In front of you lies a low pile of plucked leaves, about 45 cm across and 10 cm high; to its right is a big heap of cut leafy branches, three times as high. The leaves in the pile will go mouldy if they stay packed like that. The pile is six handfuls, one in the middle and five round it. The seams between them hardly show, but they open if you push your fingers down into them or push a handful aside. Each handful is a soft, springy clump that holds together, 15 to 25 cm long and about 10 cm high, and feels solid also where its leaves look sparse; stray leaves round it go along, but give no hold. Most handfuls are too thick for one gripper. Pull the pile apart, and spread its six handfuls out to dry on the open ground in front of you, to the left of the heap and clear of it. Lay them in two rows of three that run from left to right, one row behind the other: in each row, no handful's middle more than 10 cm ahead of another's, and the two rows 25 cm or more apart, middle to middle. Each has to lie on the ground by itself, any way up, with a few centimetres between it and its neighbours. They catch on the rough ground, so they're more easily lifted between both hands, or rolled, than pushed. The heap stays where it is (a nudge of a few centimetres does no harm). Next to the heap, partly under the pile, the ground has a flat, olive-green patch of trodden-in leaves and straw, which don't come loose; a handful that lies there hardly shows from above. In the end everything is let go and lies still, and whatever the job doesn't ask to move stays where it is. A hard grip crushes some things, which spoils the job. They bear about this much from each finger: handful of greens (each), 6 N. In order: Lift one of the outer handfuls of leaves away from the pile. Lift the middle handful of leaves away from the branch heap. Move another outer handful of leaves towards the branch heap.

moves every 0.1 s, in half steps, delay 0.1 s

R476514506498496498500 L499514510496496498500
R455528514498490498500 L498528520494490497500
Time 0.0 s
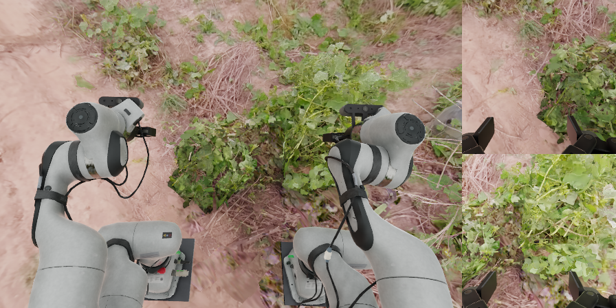C560 R597692380499587549600501500089e580649230 L420693381500587549600500500089e435650231

R412554528494482497495 L494556541487482491495
R377574541494474497495 L492576561483474490495
R354590551492470497492 L491592575477470486492
R346596554489470495500 L490598583475468486500
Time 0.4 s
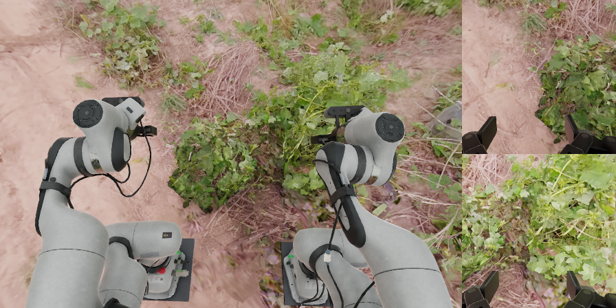C560 R586699383497588547600498510085e583646233 L419700385499590544600497508084e435644237

R346598556489470495494 L488596585472468484494
R346598556490470497500 L488590589475466486500
R347598558488470497494 L488586591475466486494
R347596558488470497500 L488584591475466486500
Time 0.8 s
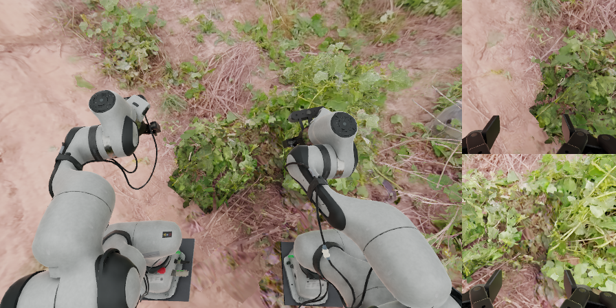C560 R563714390493591542596495526079e587636246 L418716395500595533597492524078e434631257

R345594560488470497494 L488586591474466484494
R341592563488470497500 L488586593476466484500
R339592565486470497493 L488586593476466484494
R339594565486470497500 L489588595477466486500
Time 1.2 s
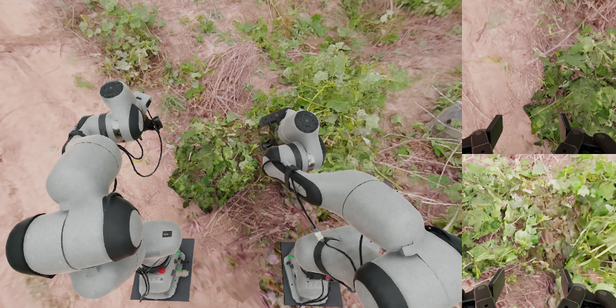C560 R542728396490593536590494542073e584626268 L417729405503598520591489540072e433624281

R339594567488470497493 L491588595477468486493
R340596569488468497500 L491590595476468484500
R342596569489468495494 L490590593476466484493
R340598569489468495500 L490590591474466484500
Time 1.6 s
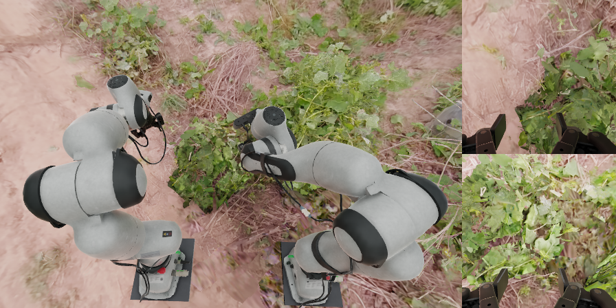C560 R519742402487595528582495557066e577623294 L415743416507599510582489555065e431624304

R340598569489470495494 L490590589474466484494
R338598569489470495500 L492588591474468484500
R338598569489470495494 L492588591474468482494
R339598567489470495500 L492590591474466482500
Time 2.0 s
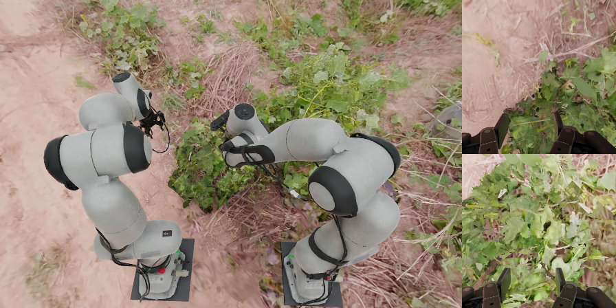C560 R497756409486597520571496570060e568630319 L414757426513599499572491569059e428630326

R339598567489470493494 L490590591476466482494
R342598569489468493500 L490590591476466484500
R350592568491468493494 L492586587476468484494
R360588567491468493500 L494580585478470484500
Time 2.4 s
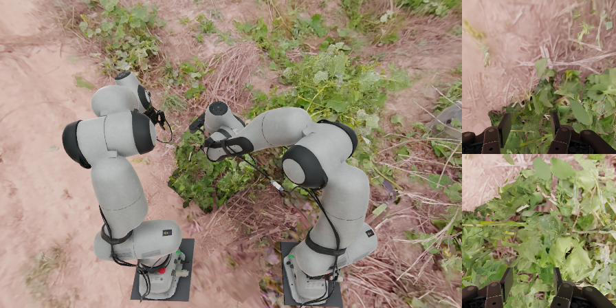C560 R474770416485598512559499581054e557644338 L413772436521597490559495581053e425642345

R385572561493474493500 L495564575483476486500
R408558553495480494500 L496550565485480487500
R444534541500486496500 L500526546491486491500
R471514531502492496500 L503506532495490492500
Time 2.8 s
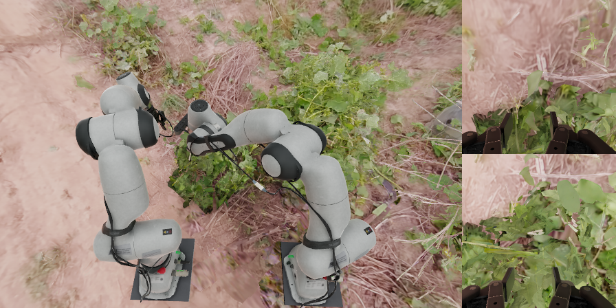C560 R457782421486599506549502587051e547660349 L411783445527595484549500587050e422655357

R490500523504494496500 L506492522497494494500
R499490516504496496500 L509484513500496496500
R503490512504496496500 L509482509
R503492510502496496500 L509486507
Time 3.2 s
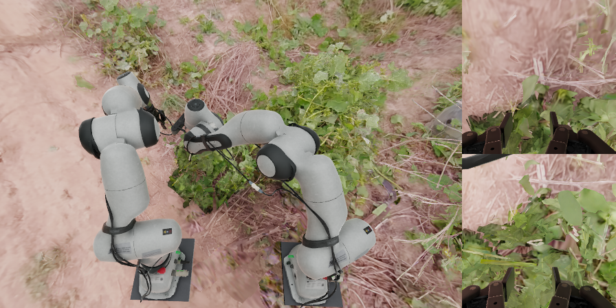C560 R455784424486599506548502588051e545665351 L411784447528595484548501588050e421659359

R503494506 L507488505
R502496504 L504492502
L500494500
hold
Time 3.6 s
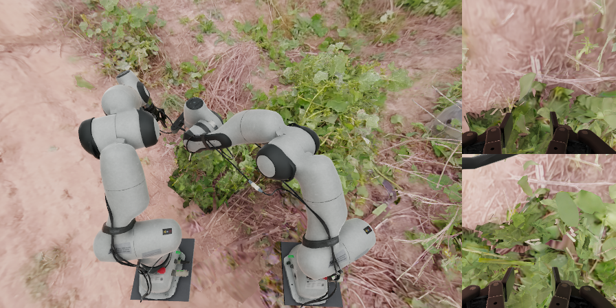C560 R455783425487599506547500588051e545665351 L412783448530594484547500588050e421659359

hold
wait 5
R498510500 L502518498
R498520500 L502536498
R496536500500500498500 L504570498
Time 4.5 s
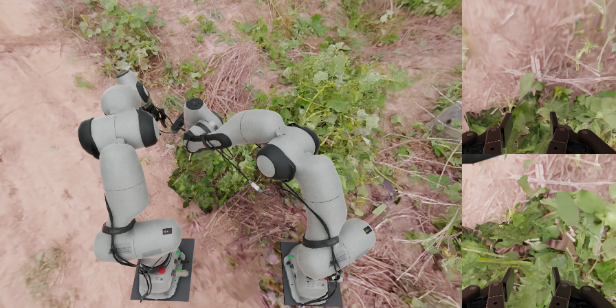C560 R455783425488599506547500588051e544665351 L412783448530594484547500589050e420659359

R494550503 L504604498
R490556505500500498500 L502624500
R489558507500502498500 L502632500
R487548511 L500612504
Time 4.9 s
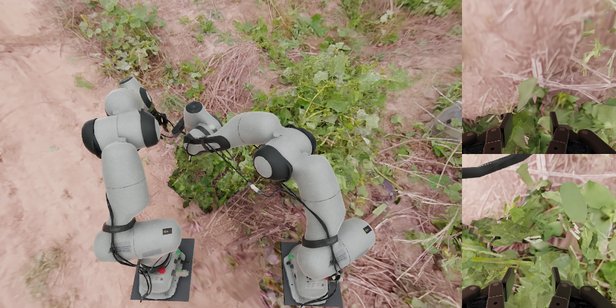C560 R456790423490599505546500589051e543668352 L413794447530594483545501589050e420663362

R487538511 L499588508
R489526511 L495554514
R491518509 L493530517504504500500
R493514509 L491516517506504499500
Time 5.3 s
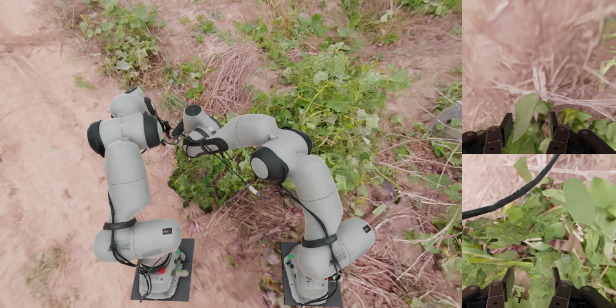C560 R455794424491599504546500589051e541672352 L414806445530594482545502589050e420670365

R493514509 L493510515506504499500
R493514509 L495512512504504500500
R493514509 L495512511
R493514509 L497514508
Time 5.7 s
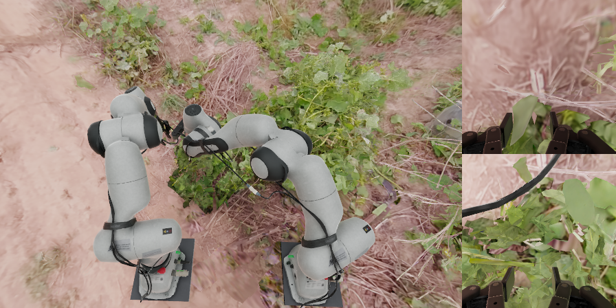C560 R455794424491599504546500589051e541672352 L413806446530594483545502589050e419671366

R493514509 L497512506
R493514509 L498510504
R493516509 L498504504
R493516509
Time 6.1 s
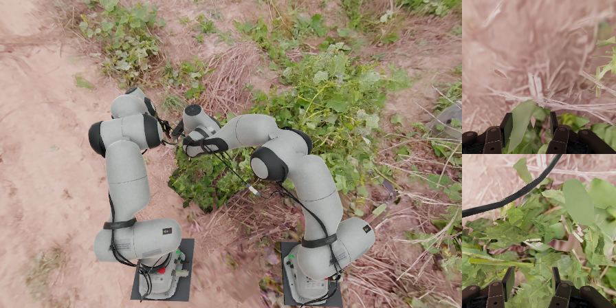C560 R455794424491599504546500589051e541672352 L413808447530594484547501589050e419672366

R493516507
R493516507
R493516507 L500498496
R495516507 L502498496
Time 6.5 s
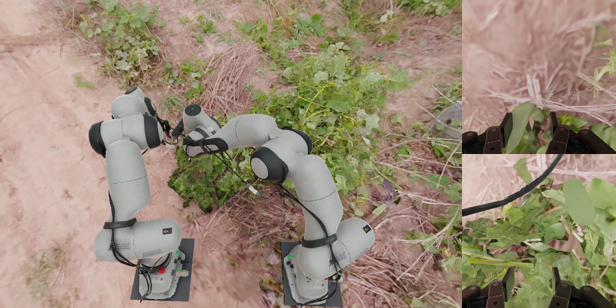C560 R455794424491599504546500589051e541672353 L413808448530594484547500588050e419672366

R495516507 L502498496
R495516507 L502498496
R495516507 L502498496
R495516507 L502498496
R495516507 L502498496
R495516507 L502498496
R495516507 L502498496
R495516507 L502498496
R495516507 L500498496
R495516507 L500498496
R495522507 L500504496
R495528507 L500508496
R493534507 L500514496
R495538507 L500520496
R495538507 L500520498
R495540507 L500522500
R495542507 L498524502
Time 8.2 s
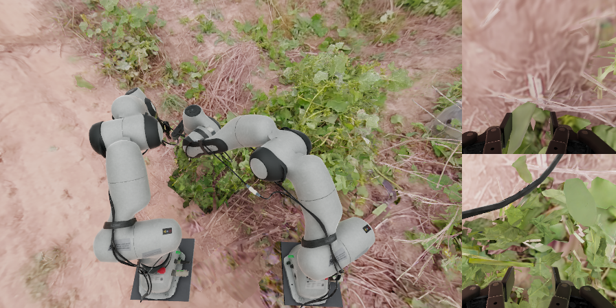C560 R455795424491600504546500589051e541673353 L413809447530594483547501588050e419673366

R495546507 L499524506
R497550506 L497526508
R497548506 L497524510
R498550504 L497524512
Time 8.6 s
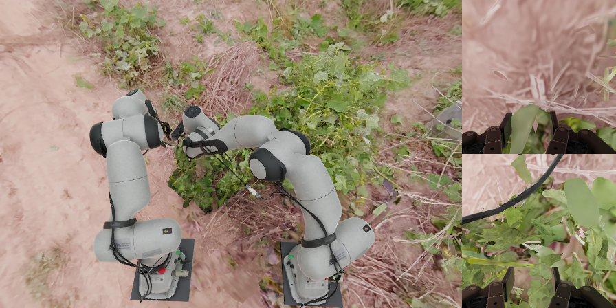C560 R455797424491599505546500589051e540674353 L413811446530594482547502588050e419674367

R498554504 L495526514
R504558502 L495528514
R506556501 L495528516
R508548499 L495526516
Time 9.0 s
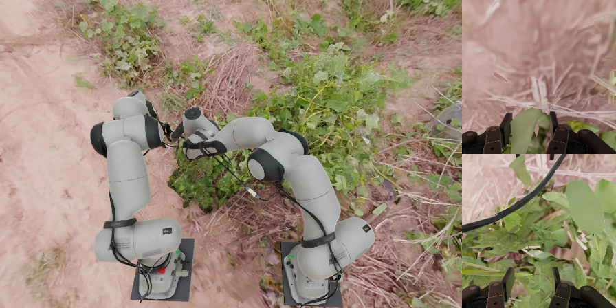C560 R453800425490599506545500589051e540677354 L413813445530594482546502589050e419675367

R500500500500500500500 L500500500500500500500
R500500500 L500500500
R500496500
hold
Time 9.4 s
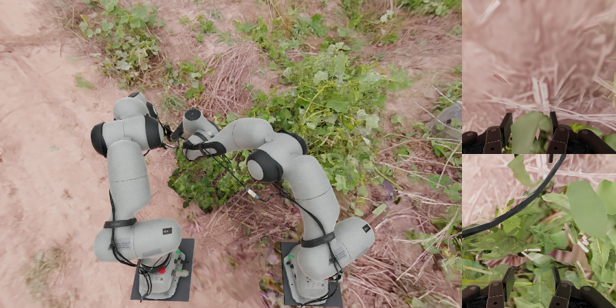C560 R453801425489599506545500589051e539678354 L413814445530594482546502589050e419675368

hold
R500504500 L500500502
R498508500 L500504502
R498510500 L500504504
R498516502 L500508504
R496522502 L501512506
R496522502 L501512506
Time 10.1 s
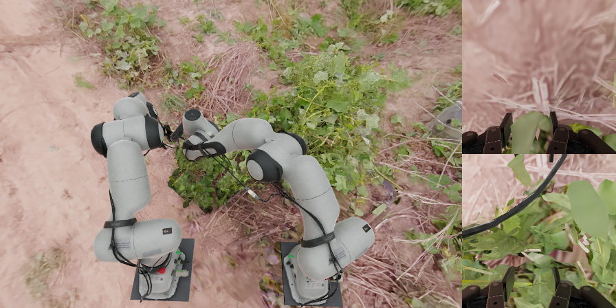C560 R452802425489599506545500589051e539679354 L414814445530594482546502589050e419675368

R496524502 L503516506502500500500
R496526502 L501518508
R496524502 L501518508
R496524504500502500500 L501520510
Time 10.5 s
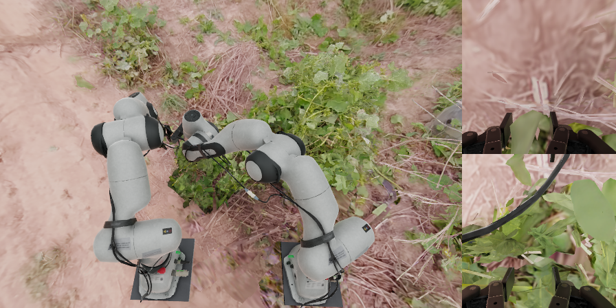C560 R452804425489599505545500589051e538680354 L414814445530593482546502589050e419676368

R496526504 L499522512504500502500
R498524504 L499522512
R498526504 L499522514
R496528504 L499524514506502501500
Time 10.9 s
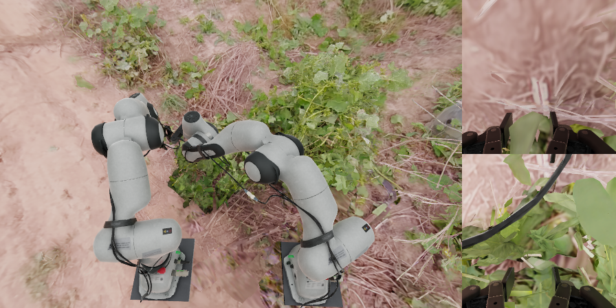C560 R451806426490599505545500589051e538683354 L414815444530593482546502589050e419676368

R498526504 L497522514
R498522502 L497520512
R500500500 L500500500500500500500
R500500500 L500500500
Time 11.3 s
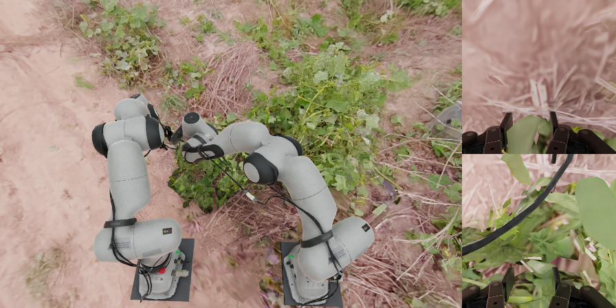C560 R451808426490599505545500589051e537684355 L414817445530594482546502589050e419677368

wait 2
R496500502 L502502500
R492504505500500502500 L504504500
R488506505502502504500 L504506498
R487508507 L506508497502500500500
R483508510503502506500 L508510497
R479508512503502508500 L508510495
R477508514503502508500 L508510495
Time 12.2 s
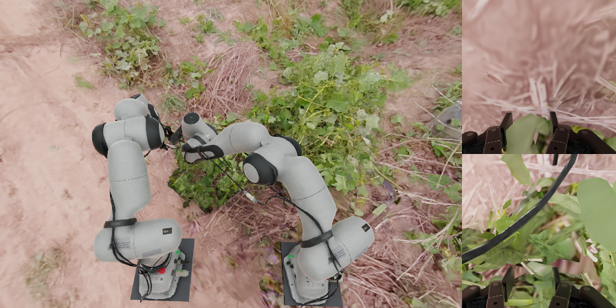C560 R450809426489599506545500589051e537685355 L415817444531593482546502589050e419677368

R475508514503502508500 L508510495
R473506514505502510500 L508508497
R473504513505502510500 L510508497
R473502513505502510500 L510506495
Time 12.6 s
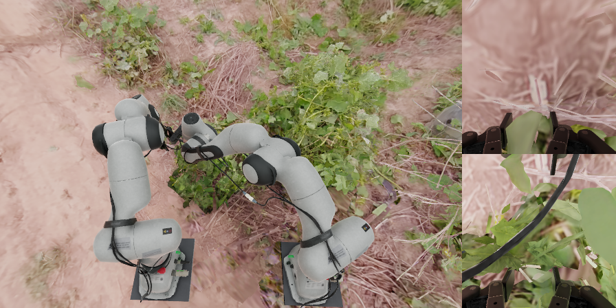C560 R449809427488599507546500589051e536687355 L416817444531593482546502589050e419677368

R475502512503502510500 L510504495
R473500514503502510500 L509502493504502504500
R473500514503502510500 L511500493504502504500
R471500513503502510500 L511498493
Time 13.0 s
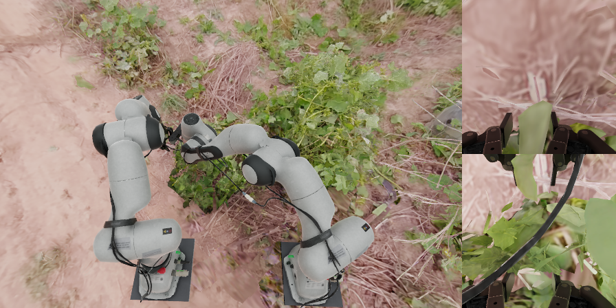C560 R447809428486599508546499589051e536688355 L418818443532593482546501589050e419677368

R471500513503502512500 L511496491
R471500511503502512500 L511494491
R471500511503502512500 L511494491
R471500511503502512500 L511494491
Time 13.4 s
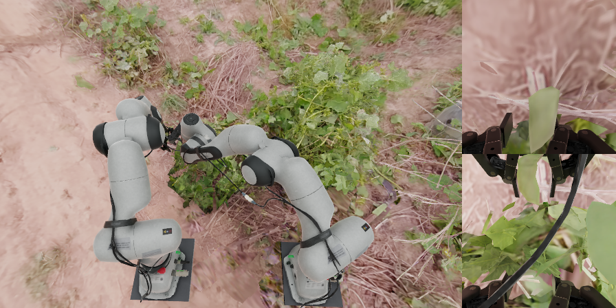C560 R445809430484598510546499589051e535690355 L419818443531593482546501589050e420676368

R471500511503502512500 L511494491
R475500508501502510500 L507496493
R478500506501502508500 L505498493
R480500506501502508500 L502498496
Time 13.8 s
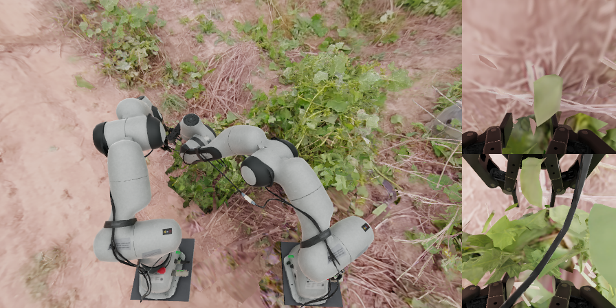C560 R443810431482598511546499589051e535691355 L421817442531593482547501588050e421675368

R482498504501500508500 L502498496
R484498503501502508500
R486498503499502506500
R488500503499502506500 L502498496
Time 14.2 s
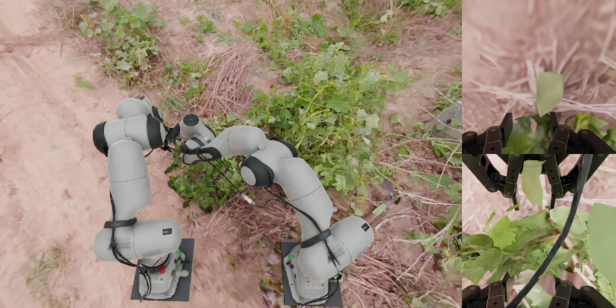C560 R442809431481597512546499589051e535691355 L421817442531593483547501588050e421674367

R492500501 L502498496
R494502501
hold
L496500500
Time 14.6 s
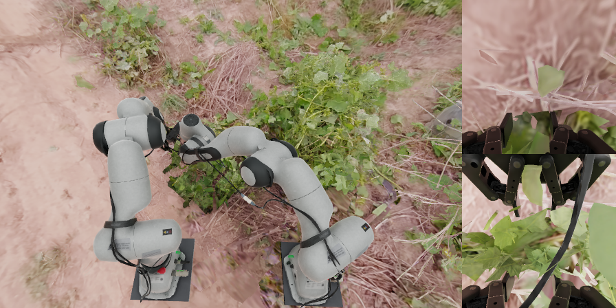C560 R441809431479597512547499588051e535692355 L421817441530594484547500588050e421673367

L494502503
L496502502
hold
hold
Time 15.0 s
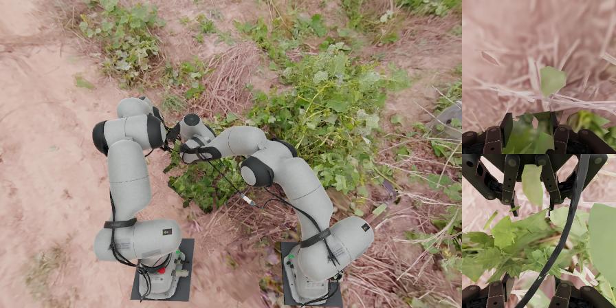C560 R441810431478597511547500588051e535692355 L421817441530594484547500588050e421673367

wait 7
R500500500502500502500 L500496502
R498500500502500504500 L502492502
R496500502505500506500 L502486500500500496500
R496502502505498508500 L504480500
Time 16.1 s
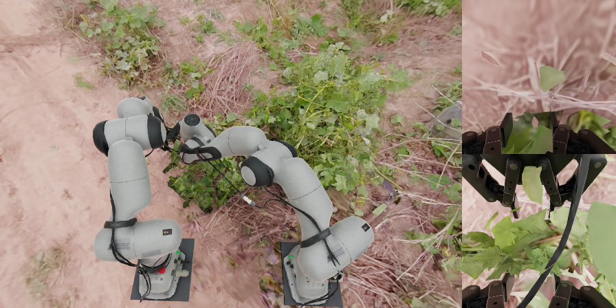C560 R440809432478597512547500588051e535692355 L421817441530594484547500588050e422673367

R498502502505498508500 L504476500498500496500
R498502502505500508500 L504472496
R498500500503500510500 L506472495495500494500
R494498501505500510500 L507472493495500494500
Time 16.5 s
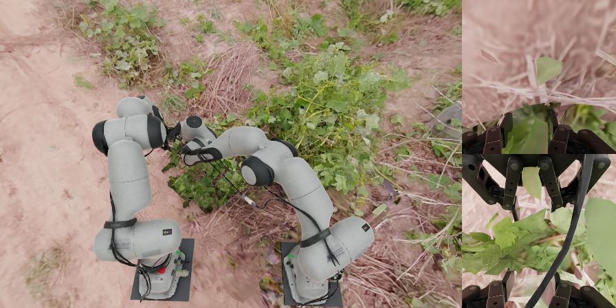C560 R439810433473595514547500588051e536692355 L421815442531594484547500588050e422672367

R492498503505500510500 L509474491495500492500
R488496505505500510500 L513476489495500492500
R500500500500500500500 L500500500500500500500
R500500500500500500500 L500500500
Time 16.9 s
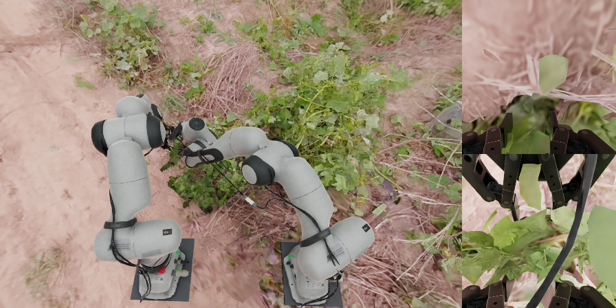C560 R438810433470594516547500588051e536693356 L421813442531594484547500588050e422671366

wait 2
R500496502
R500496502
R498494502 L504498498498500498500
R496492502502500502500 L506496495
R492488503502500504500 L507490493495500494500
R490482505505498508500 L511484493493500491500
R484470505505498506500 L505472493493500491500
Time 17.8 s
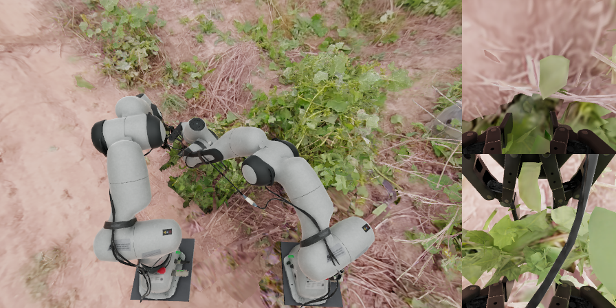C560 R438811433469594516547500588051e536693356 L421813442531594484547500588050e421671366

R480460506503498506500 L499460494495500492500
R478452504 L497454494495500492500
R476448504 L497450492495502494500
R480452504 L499454490495502494500
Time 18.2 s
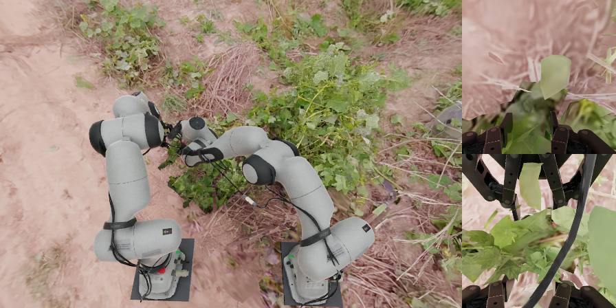C560 R436807434467593517547501588051e537692356 L419809443533593484546499589050e420670365

R484460501 L501460490495502494500
R488470499 L507472487496504496500
R492480497 L509482485496504496500
R493486495 L511488485494504497500
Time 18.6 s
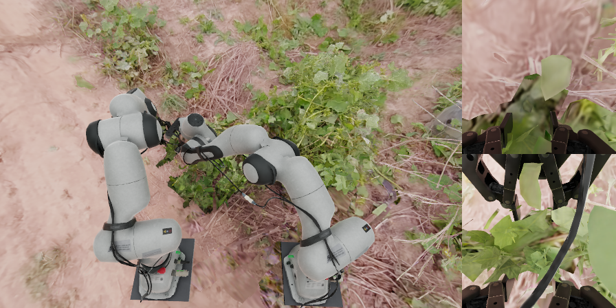C560 R434803435467593517547500588051e537690356 L417805444533593484546499589050e420668364

R493488495 L510490483494504497500
R493488495 L510490483494504497500
R493488495 L511490485494504497500
R494488497 L511490485496504496500
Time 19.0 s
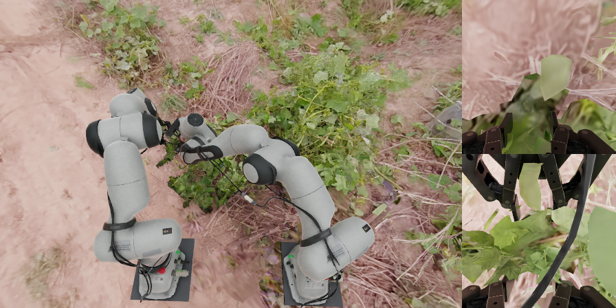C560 R435803434467593517547500588051e537690356 L417805444534593484546499589050e420668364

R494488497 L509490487
R494490497 L509492487
R494490497 L511492487
R481490490 L496492478496502498500
R468490481502498500500 L483492469496500498500
R443490465502496500500 L457492452496498498500
R421492453502494500500 L438492435496496498500
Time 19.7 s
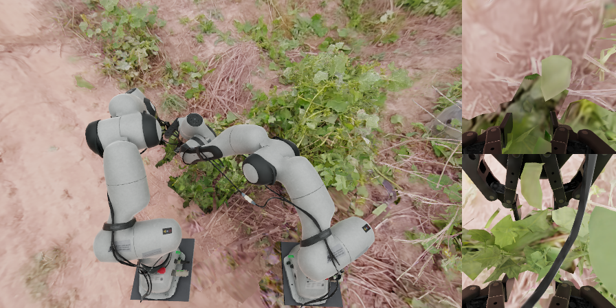C560 R433802433466593517546501589051e536690355 L416805443534593483546499589050e419668364

R409494444500494498500 L423490425496494498500
R404502442500494498500 L416486421498492498500
R405508446500496500500 L416484421500492498500
R407514450500496500500 L419484423500492498500
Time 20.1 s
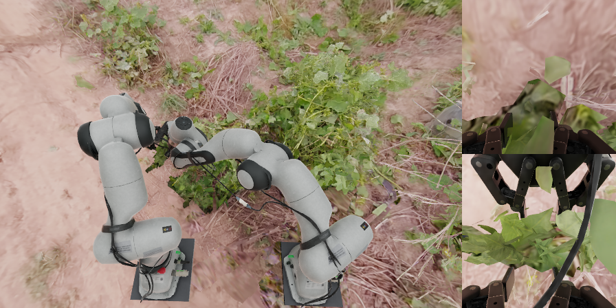C560 R421800424466593515541500591051e531692351 L404805435535592482543501590050e414666362

R411518450500496500500 L421488425502492500500
R413518448 L425492425502490500500
R416520443502496502500 L429496422502490500500
R418520441505496506500 L430498418502488500500
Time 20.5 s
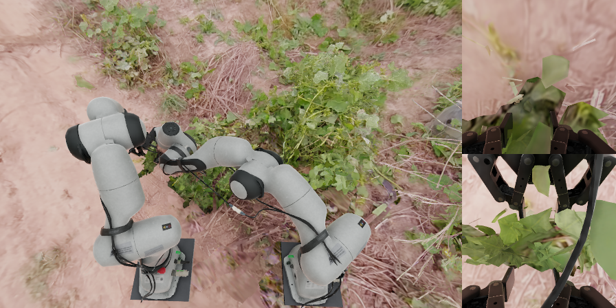C560 R408800415465593513537501593051e524698346 L391805424536592483540501592050e409662358

R420520439507496507500 L434498416502488500500
R424520437509496509500 L438500415504488500500
R422518437511496513500 L438500415504488500500
R424518437512496517500 L440500413504488500500
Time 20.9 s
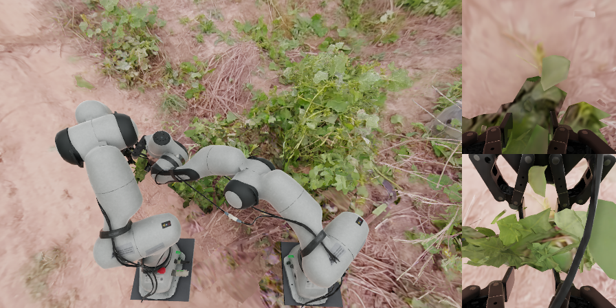C560 R397802405461591513532501595051e520704341 L379806413537592484536502593050e404660355

R424518437514494519500 L440500413504488500500
R426520438516494523500 L442502415504486500500
R435524446518496522500 L453508426504488500500
R446528455518496522500 L462512437504490500500
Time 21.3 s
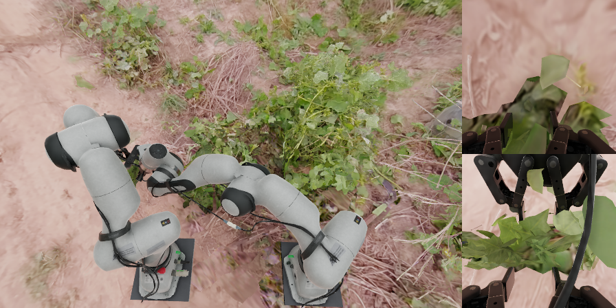C560 R386804394452586514528500596051e517707337 L368808401537592487531502595050e400659351

R461536469518498520500 L480520456502494500500
R474538482516500519500 L491526469
R483534493511502513500 L500528482
R486528497509502509500 L505530488
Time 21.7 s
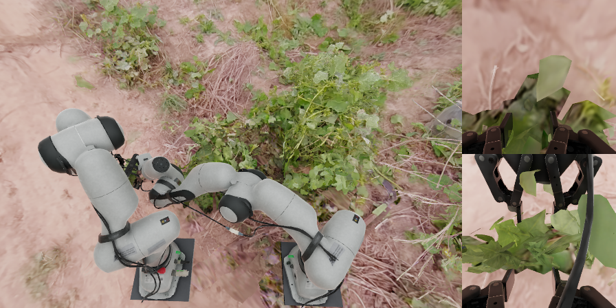C560 R381809388443580518527498596051e515713334 L363810394537592488528501596050e397659350

R494518499506502503500 L501524492
R502512498506502499500 L496516496
R516514495501502486500 L486506501
R529518491494502474500 L476500506
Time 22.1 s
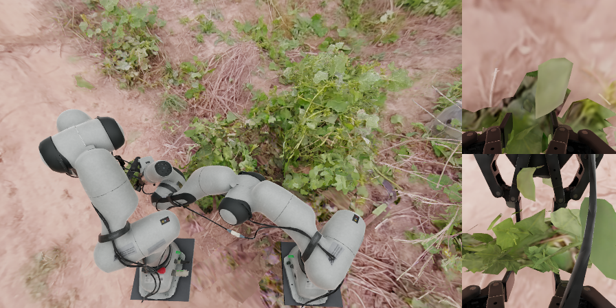C560 R382813388442580518527498596051e515716333 L363812394537592488528501596050e396660350

R545522486489500465500 L465494509
R553516483486500459500 L455488510
R562510478487502465500 L451486511
R568508476489502473500 L453486510
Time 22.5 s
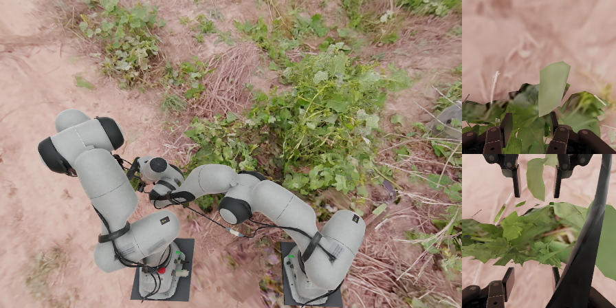C560 R386816386453587514526499596051e515715333 L361811394538592488528501596050e396660350

R578506473492502483500 L459490508
R590508472495502486500 L464494505
R590500474497502490500 L470498503
R588494476499502492500 L472500501
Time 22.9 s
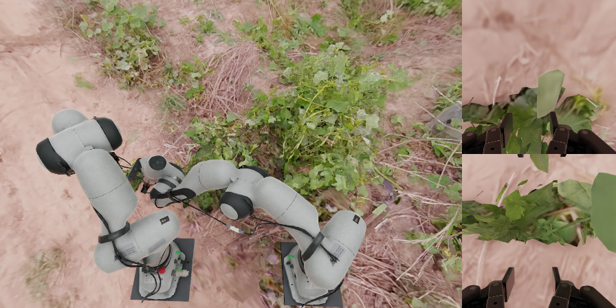C560 R394818383461591510526501597051e516707336 L357807396538592490527499596050e395660349

R571490483501502492500 L476504498
R555492489501502492500 L478506496
R539492492503502494500 L479508494
R530496497503504494500 L479508494
